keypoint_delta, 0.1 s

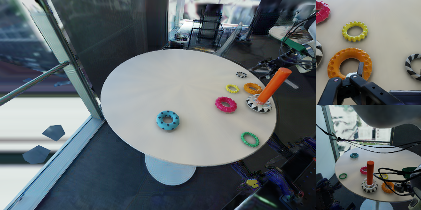R 541 407 626, -81 59 3, 6 2 100, 88. Camera 462, 0 72 69, 100 0 0

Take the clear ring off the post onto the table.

R499474415511496471481492479
